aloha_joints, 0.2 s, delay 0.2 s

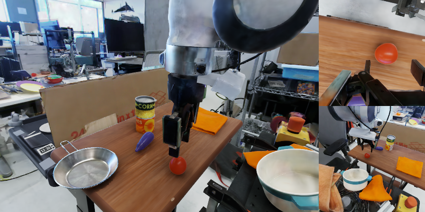R joints 5 16 9 -144 -10 161 8, 444 125 74, 0 0 -100, -25 97 0, 64. Camera 261 417 303, 60 -71 -36, -75 -66 5
[0.089, 0.284, 0.153, -2.518, -0.167, 2.810, 0.142, 0.73]

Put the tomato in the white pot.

[0.099, 0.361, 0.131, -2.503, -0.216, 2.866, 0.177, 0.73]
